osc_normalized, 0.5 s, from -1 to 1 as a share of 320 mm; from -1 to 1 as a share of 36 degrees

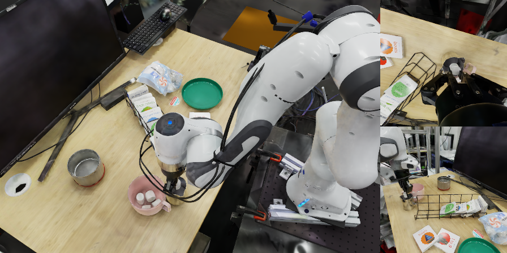R 433 179 99, 1 0 -100, -10 99 -1, 24. Camera 234 560 1030, 21 -54 -82, -93 -36 1

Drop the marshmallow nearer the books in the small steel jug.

[-0.001, -0.002, -0.074, -0.002, 0.005, 0.000, 0.33]
